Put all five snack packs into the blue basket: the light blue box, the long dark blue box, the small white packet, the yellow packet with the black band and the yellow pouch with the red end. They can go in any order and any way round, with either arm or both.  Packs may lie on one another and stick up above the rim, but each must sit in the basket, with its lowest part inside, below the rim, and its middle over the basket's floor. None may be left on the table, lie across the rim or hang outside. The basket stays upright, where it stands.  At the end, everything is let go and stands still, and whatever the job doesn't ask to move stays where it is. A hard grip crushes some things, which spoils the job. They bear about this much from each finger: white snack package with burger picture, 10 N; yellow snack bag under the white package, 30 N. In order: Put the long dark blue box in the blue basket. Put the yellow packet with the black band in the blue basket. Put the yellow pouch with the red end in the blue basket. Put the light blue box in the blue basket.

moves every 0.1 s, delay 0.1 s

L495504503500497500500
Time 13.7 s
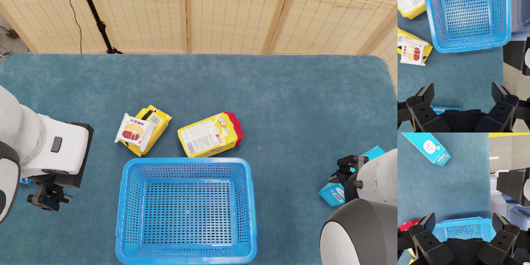C568 R562642267500600502488502401085e550557149 L438640282502600502489502401085e425556164

L490508506500493500500
L476519514500486500500
L468527519500480500500
L461533523500477500500
L462533523499477501500
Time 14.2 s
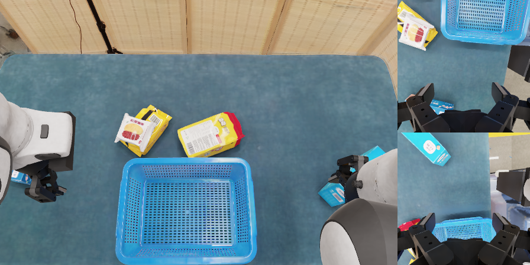C568 R562642267500600502488502401085e550557149 L425650289502600502518502402085e427553173

L461531524499477501500
L461530524500476500500
L461531524500476500495
L461532523500476500495
L462532525499476500495
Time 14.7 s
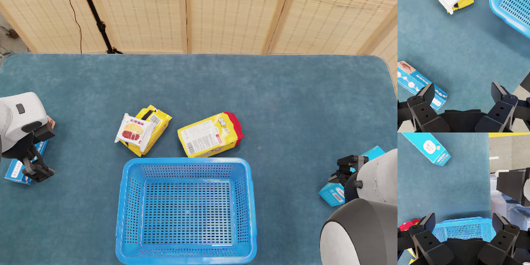C568 R562642267500600502488502401085e550557149 L405666300500600502559501419080e427549196

L461531525500476500500
L461531524500476500500
L462531524500476500500
L461532523499476500500
L461532524499476500500
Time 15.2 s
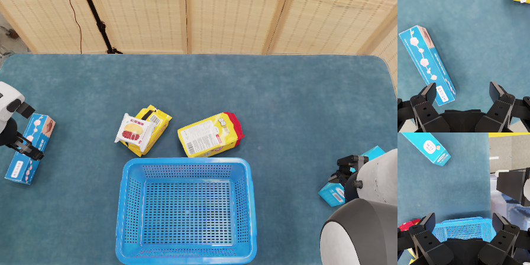C568 R562642267500600502488502401085e550557149 L384683312500600501589501454079e420552221

L465528522500478500500
L469525520500481500500
L480516514500487500500
L487511509500492500500
L496503504500497500500
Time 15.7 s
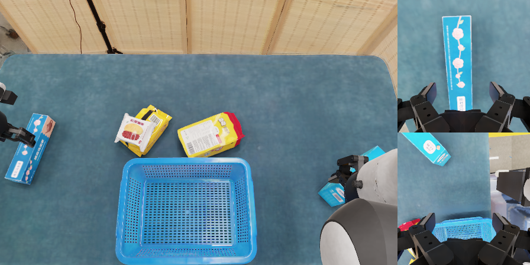C568 R562642267500600502488502401085e550557149 L370694320500600500598501482079e414559237

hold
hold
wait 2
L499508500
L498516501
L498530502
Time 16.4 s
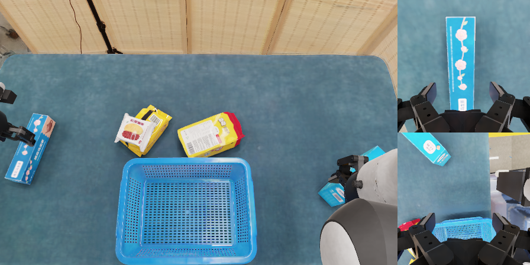C568 R562642267500600502488502401085e550557149 L370696320499600500598501482079e414561239

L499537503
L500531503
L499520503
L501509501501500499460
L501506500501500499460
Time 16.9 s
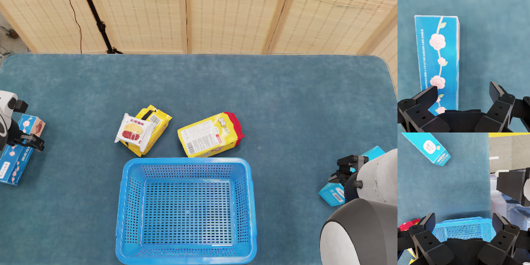C568 R562642267500600502488502401085e550557149 L369709321499600500598501482076e411567246

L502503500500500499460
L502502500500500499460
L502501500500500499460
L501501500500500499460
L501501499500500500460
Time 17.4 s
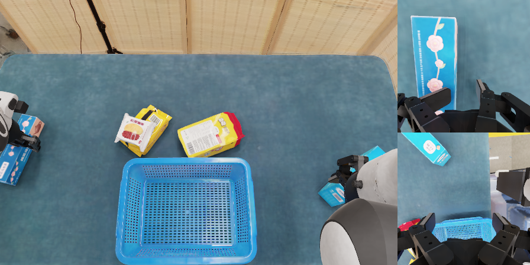C568 R562642267500600502488502401085e550557149 L369709321500600501598500482031e411567247

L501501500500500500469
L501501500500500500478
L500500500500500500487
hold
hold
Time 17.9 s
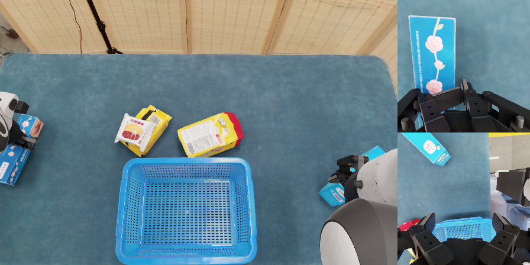C568 R562642267500600502488502401085e550557149 L370710321500600500598500482000e411567247

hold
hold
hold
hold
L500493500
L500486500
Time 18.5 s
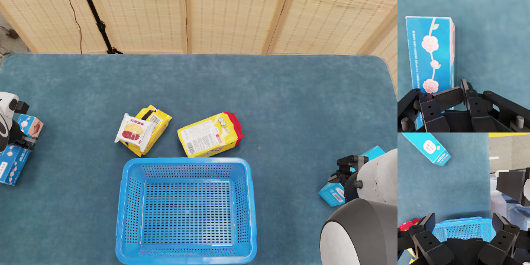C568 R562642267500600502488502401085e550557149 L370709321500600501598500482000e411566246

L500475500500500500514
L500470499500500500510
L497471498499500500532
L494476497499501500524
L486485497499501501540
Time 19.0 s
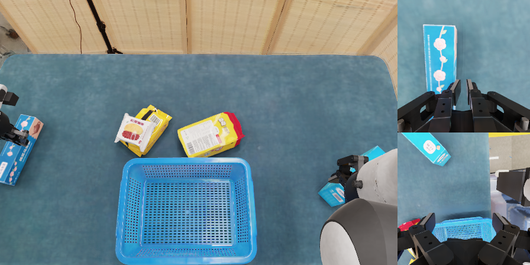C568 R562642267500600502488502401085e550557149 L369696321501600501598499482020e412562240

L481490498500502501537
L479496497500503500540
L480499498500503500538
L488501499500501499529
L493501501500501500521
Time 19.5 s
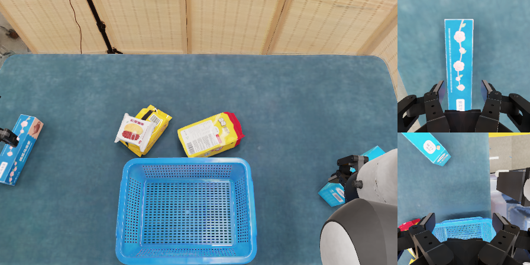C568 R562642267500600502488502401085e550557149 L359694320500600501598500479063e411562239

L498499501500501500512
hold
hold
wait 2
L499508500
L500516500
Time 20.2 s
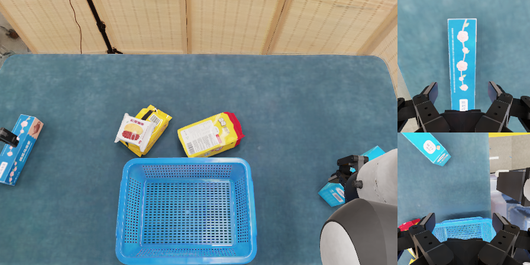C568 R562642267500600502488502401085e550557149 L359694320500600501597500478074e410563241

L500529501
L500536502
L500530501
L499520502
L500506502500500500460
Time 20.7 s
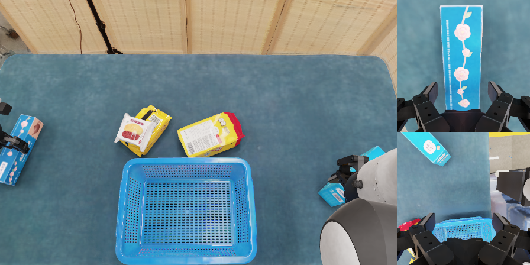C568 R562642267500600502488502401085e550557149 L359709320500600500598500478074e408568247

L500502501500500500460
L500502500500500500460
L500501500500500500460
L500500501500500500460
L500500501500500500460
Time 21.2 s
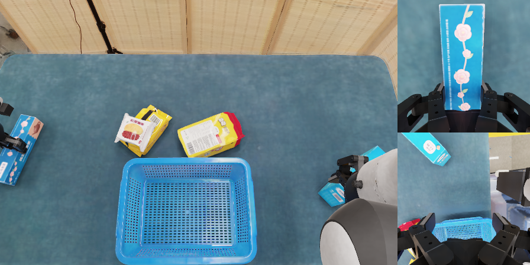C568 R562642267500600502488502401085e550557149 L359709320500600500597500478042e407569248

L500501501500500500460
L500501501500500500460
L501491501500500500460
L502482500
L517468496500505500490
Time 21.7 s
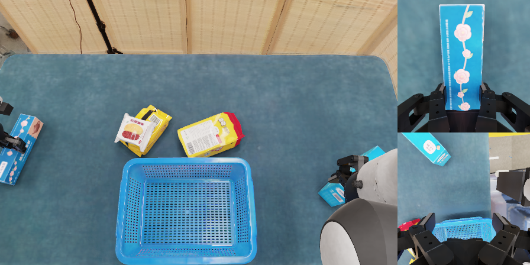C568 R562642267500600502488502401085e550557149 L359707321500600500597500478041e409567245

L531462491500509501490
L548463486501512501490
L554466484501514501490
L556467483501515501490
L555466484501515502490
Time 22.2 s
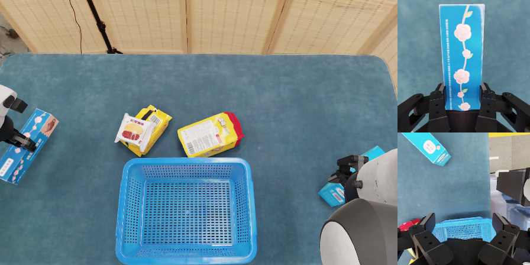C568 R562642267500600502488502401085e550557149 L382689315499600501590502456042e418556229

L556471484501516502490
L558477483500516502490
L560485484501516501490
L560488484501516501490
L561493483502517501490
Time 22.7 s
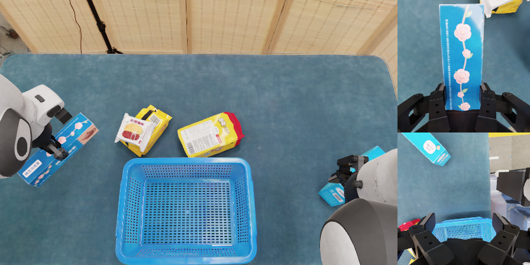C568 R562642267500600502488502401085e550557149 L413678308497600504572505431042e426549210

L561496483502517501490
L562498484502517501490
L561498484502517501490
L562498485502517501490
L561498484502517500490
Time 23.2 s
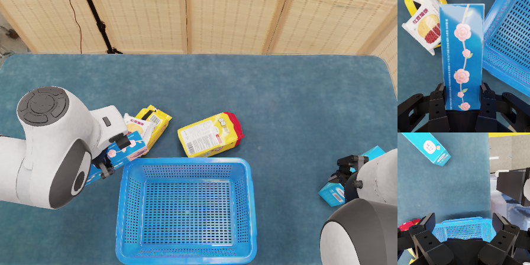C568 R562642267500600502488502401085e550557149 L446677299496600508546509412042e431548200

L561498485502516500490
L561497485502516500490
L562498484502517500490
L562498485502517500490
L556499487501515500490
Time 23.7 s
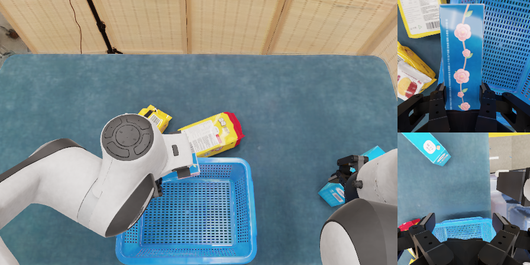C568 R562642267500600502488502401085e550557149 L478676291499599512516512402042e434548198

L551498489501514500490
L534498493501509500490
L521499496501506500490
L505500499
L502500501
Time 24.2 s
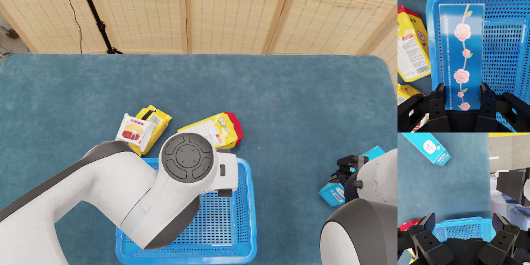C568 R562642267500600502488502401085e550557149 L494676287500599513500513401042e437549201

hold
hold
L500508500
L500517500
L500537500
L500550501
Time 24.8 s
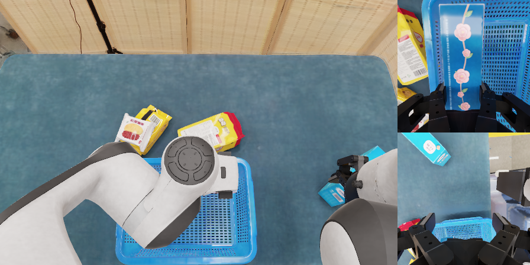C568 R562642267500600502488502401085e550557149 L494683287500599513500513401042e439550208

L500555501
L500551502
L500533503
L501520503
L501507501
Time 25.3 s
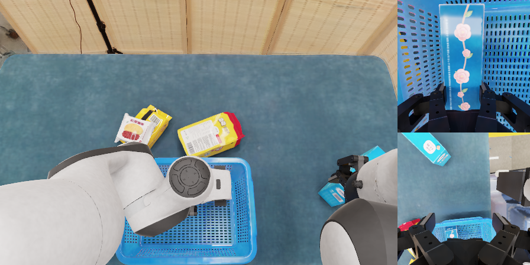C568 R562642267500600502488502401085e550557149 L494705287501599513500513401042e444555228

L500503500
L499502500500500500523
L500501500500500500523
L501500500500500500523
L500500501501500500517
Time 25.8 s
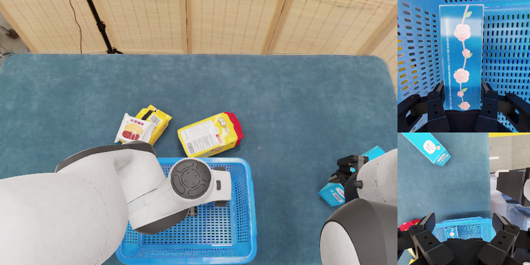C568 R562642267500600502488502401085e550557149 L495706287500599513500513401056e445556230

L499500500500500500509
hold
hold
hold
hold
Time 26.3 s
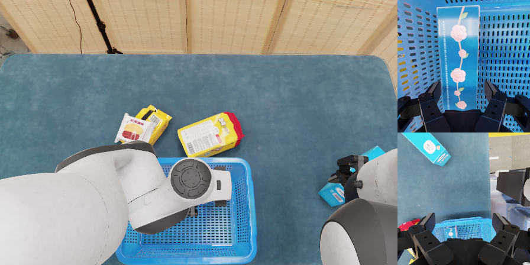C568 R562642267500600502488502401085e550556151 L494706287500599513500513401065e444555227

R494503506500498500500 L500491499
R488506512500496500500 L500483499
R474514527500491501500 L491465501500496499500
R465519537500488502500 L484454503499493497500
R458523544500486502492 L469454509498489495491
R458523544500485501492 L462461513498486493491
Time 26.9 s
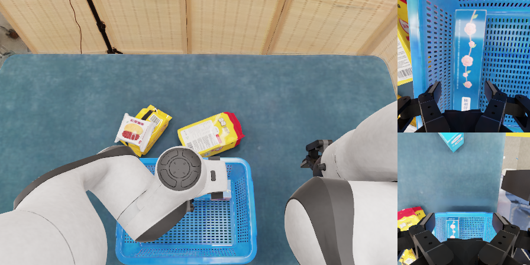C568 R548649280498600502505502400083e552552165 L488689289503599513511513401062e439551214

R459522544501485502491 L456472518498483492487
R458522544501486502500 L454477520499482491493
R459522544500486502495 L453486519499482491487
R458522544500485501500 L453493520500482490492
R458522545500485502494 L452499521501482490487
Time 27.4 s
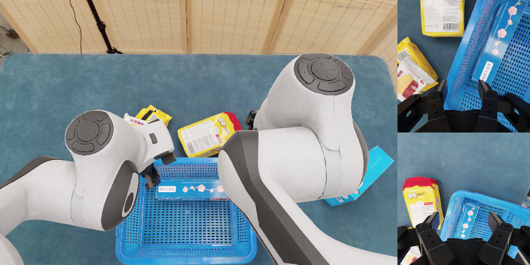C568 R526661302495600502533503406071e550550194 L464679300514598515545507411041e433548202

R458522545500486502500 L452499523502481490492
R458522545499486502494 L453507522503481491487
R458522545499485501500 L454513522503482491493
R459522544499485501494 L463523519503486493491
R458522544499486501500 L470528516503489494495
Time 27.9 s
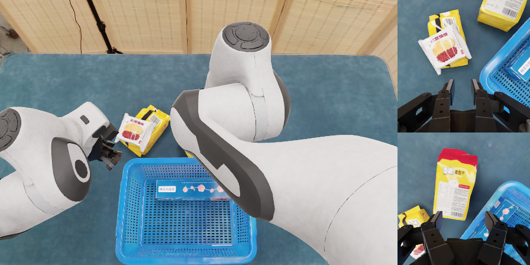C568 R505673324492600500557504418063e543559223 L438683311523594525572501431026e430549210

R458522544499486502494 L484523512503493496494
R459522545499485501500 L491516507502496498500
R459522545499485501495 L499504504
R458521545499485501500
R461520541499487501495
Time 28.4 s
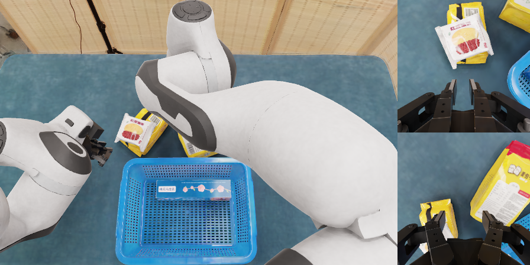C568 R483685346490599496577506437054e535579245 L434690314524593529577500437020e430551220

R465519538499488501500
R477512527499492500500
R485506518499495500500
R495500507
R499499502
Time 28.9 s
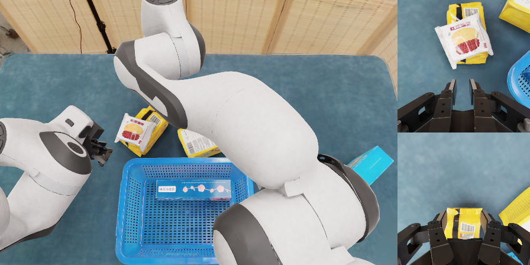C568 R472690358490599494585506447051e528599256 L434690314524593529577500437020e431552221

hold
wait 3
R501508500 L502506501
R500515500 L503513503
R499530499 L505528505
R499539499 L506538508
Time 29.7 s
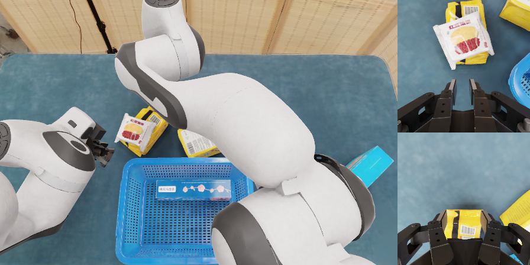C568 R472696357490599494585505447051e528602257 L435695315524593529577500437020e432554227

R499543499 L506543508
R499541500 L505541509
R497529498 L505528511
R495519496 L507518512
R494506494 L508506513
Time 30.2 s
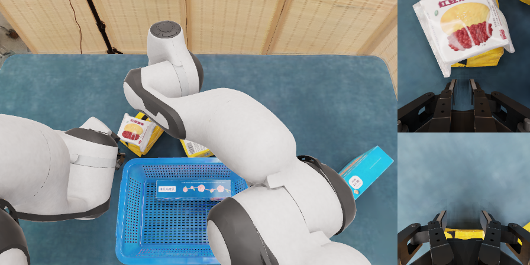C568 R471714355489599494585506448051e527609259 L438713319524593529577500437020e435563244

R495501493 L507501511
R496500493 L506499509
R496500494 L506499508
R497501495 L505500506
R497501496 L504499505
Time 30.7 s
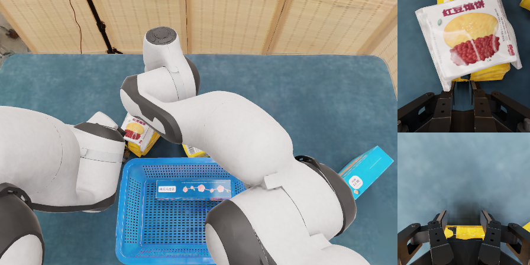C568 R469714353490599494585506447051e526607259 L440714322523593529577500437020e437565247

R497501496 L503499504
R497501496 L503498504
R497501496 L503498504
R497501496 L503498504
R497501497 L503498504
R497501497 L503498504
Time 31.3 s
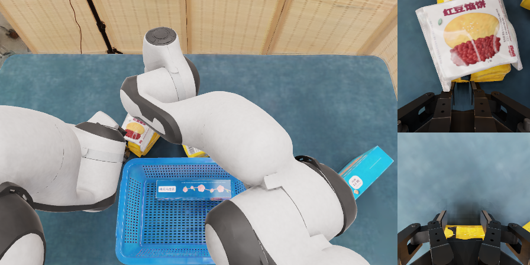C568 R469714353490599495585506447051e526606258 L440714322523593529577500437020e436564246

R497501497 L503498504
R497501497 L503498504
R497501497 L503498504
R497501497 L503498504
R497501497 L503498504
R496495498 L502492505
R494489499 L500486506
R495472497500501499500 L500469505
R496460494 L500457503501501499500
R503449484500504499500 L505445496501504499500
R509448476499506500500 L508443489500506499500
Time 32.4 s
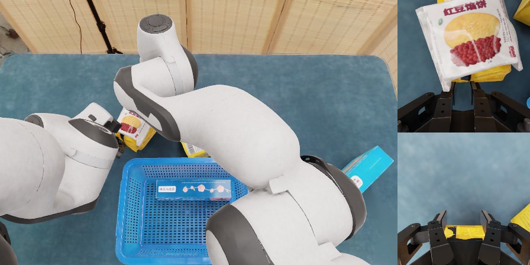C568 R469699353491600497583506445051e528597254 L439699323524593529576501435020e434558234

R515453465499508500500 L512447481499509499500
R517457461499510500500 L513451479500510500500
R522473452500513500500 L516467473500512500500
R525485446500515501500 L519479469500514500500
R528498441500516501500 L522492467500516499500
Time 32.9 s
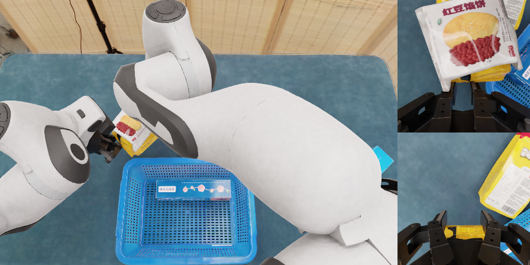C568 R481679333491600498570505429051e535571237 L445680310529593523560501420020e429549209

R526500442501516500500 L522496468500516499500
R525501442501516500500 L523497468500516499500
R524500442501516500500 L523497467500516499500
R524501442501515501500 L525497468501516499500
R523501443501515500500 L525498468501516499500
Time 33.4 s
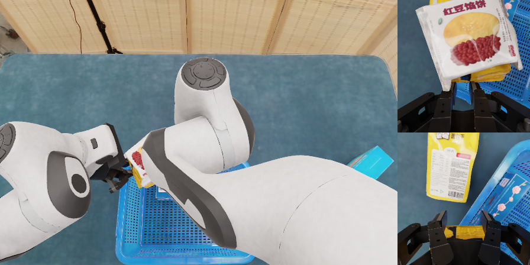C568 R497679305493600502546505411051e542555213 L456680293536593513534500406020e426548197

R522504443501516500500 L526501468500516500500
R521505443500516500500 L527502468500515500500
R520507445501516500500 L527504468500515500500
R519508445501515500500 L527506468500515499500
R514507455501512500500 L523506473500513499500
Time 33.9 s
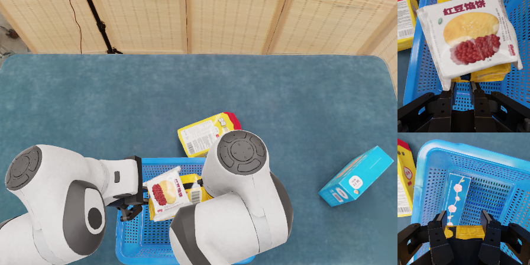C568 R510683275495600504518505402051e548549191 L468682276537593503505501400020e424549190

R510505463501510500500 L520505478500510499500
R504502479501507500500 L514502487500506499500
R500501486501504500500 L510501491500504499500
R496499496 L506499496
R495499500 L504498498
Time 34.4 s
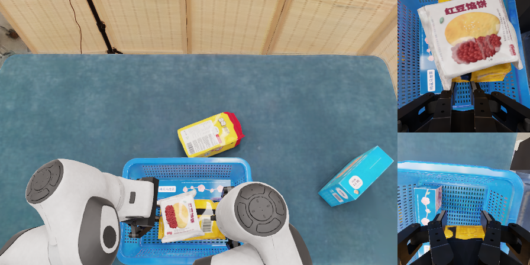C568 R515685264497600505507505400051e550548179 L473685269538593498494500400020e424549190

R494498502 L504498499
R494498502 L504498499
R494498502 L504498499
R494498502 L504498499
R494498502 L504498499
R494498502 L504498499
R494498502 L504498499
R494498502 L504498499
R494498502 L504498499
R494498502 L504498499
R494498502 L504498499
R493505502 L504504500
R492512502 L504510501
R492527502 L504524501
R493536503 L505533501
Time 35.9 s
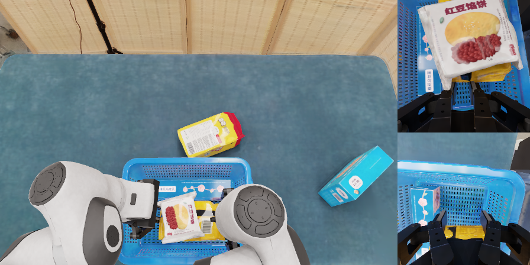C568 R515690263497600505507505400051e548549186 L472689269537593498494500400020e428549197

R494542503 L506540501
R494543503 L506541502
R494536504 L506535503
R493530505 L505529503
R494517505 L506516503
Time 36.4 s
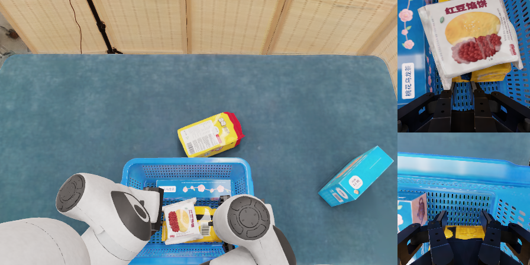C568 R515710263496600505507505400051e543552208 L472709269537593498494500400020e441552218

R494511504 L506509501
R497503503 L503502500
R499501503 L500499500
R503500502 L496499499
R507500502 L493499499
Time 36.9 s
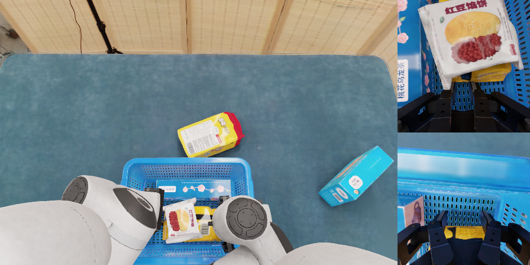C568 R515713264496600505507505400051e543554214 L472712270538593498494501400020e445554223

R506500502 L493499499
R502499503 L497499498
R498499502 L499499498
R499499502 L499499498
R500500503 L499499498
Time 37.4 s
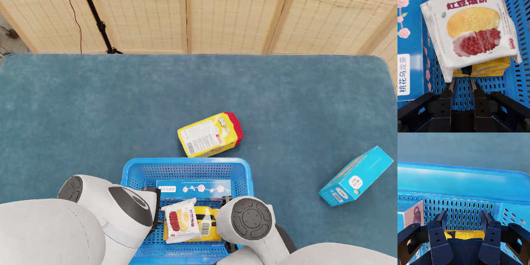C568 R517713263496600505507505400051e543554214 L471712270538592498494501400020e444554223

R500500503 L499499498
R500500502 L499500498
hold
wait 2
R502490501 L496491500
R504480501 L492482500
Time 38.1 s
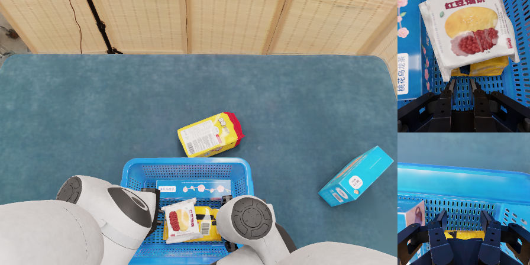C568 R517712264496600505507506400051e544553209 L470711270538593498494500400020e440553218

R510459501 L484463501
R514446500 L479451500
R513440513499498501500 L486444513499497502500
R511442526499497502500 L495445526498494503500
R512463547497495504500 L508454544498492506500
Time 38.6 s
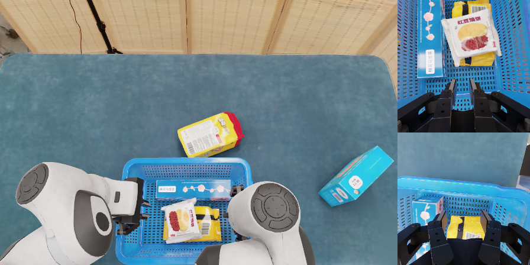C568 R522687270495600506509506401051e547549189 L464687276537593500499501400020e426548201

R514480558497493505500 L515464551497491506500
R515497567497493505500 L519481558497489507500
R514501568497492504500 L519491562497489507500
R512501567497492504500 L519504564497488507500
R513502567497492505500 L520508564496488507500
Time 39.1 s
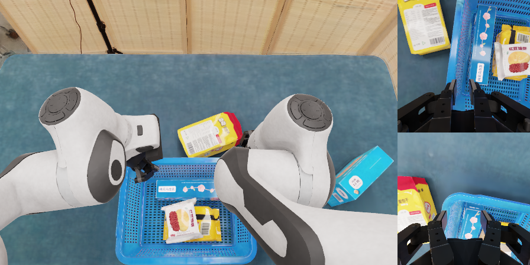C568 R529682303486599500522503402051e550553208 L472677305526597502519497402020e432550210

R514509567497492505500 L516521553497490506500
R513514567496492505500 L513531544497492505500
R510518561496493504500 L508530525498495502500
R510519555497494504500 L506521516
R507514537498496502500 L503505505
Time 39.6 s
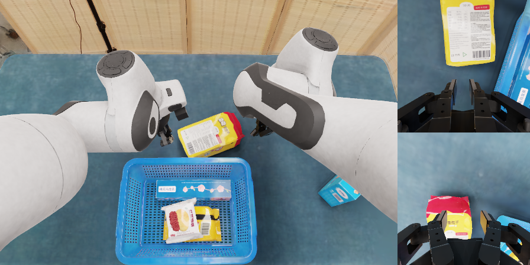C568 R536690334478597493534501406051e554566235 L478690324519598500531495405020e441557233

R505508523499497501500
R501500508
R500498502
hold
hold
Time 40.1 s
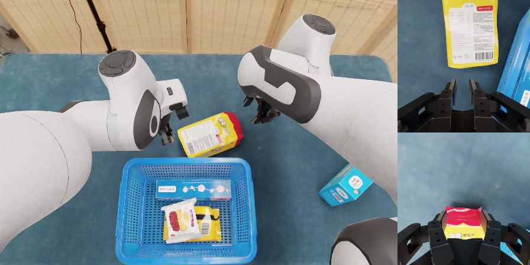C568 R537692340477597492536501407051e555572243 L478690324519598501531495405020e441558234

hold
hold
R498505499 L500507500500499501500
R497512498 L500514499
R495529498 L502530499
R495540499 L503540501
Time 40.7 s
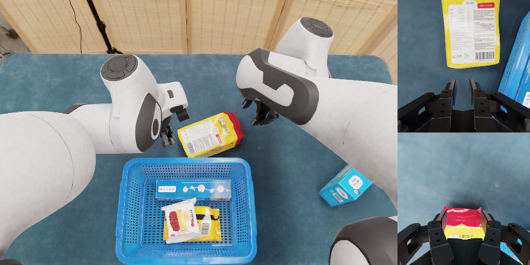C568 R536697339477597491536500407051e555574244 L478695323518598501531495405020e443560237

R494540499 L505540503
R494532500 L505532505
R492514499 L509515506
R489506497 L512505506
R489500497 L513500506
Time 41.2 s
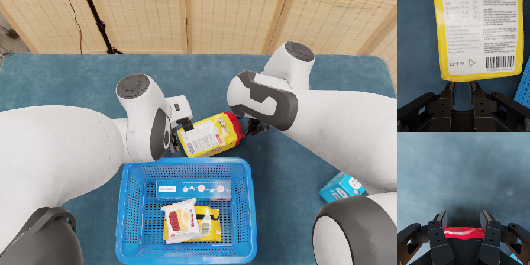C568 R533711338478597491537500407051e554579249 L481708325518598501531495405020e446566246

R490500497 L511500504
R493500497 L507501504
R494500498 L506501503
R494500498 L506501503
R494500498 L505500503
